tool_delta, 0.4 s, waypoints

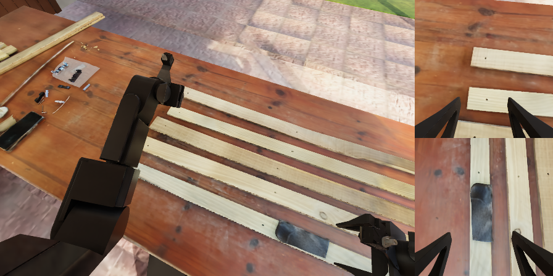R 286 448 -1, -50 84 21, 38 0 93, 74. L -110 457 431, 21 76 62, 95 -1 -31, 59. Base. Camera 562, 0 87 50, 100 0 0

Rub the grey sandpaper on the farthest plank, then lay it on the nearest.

done
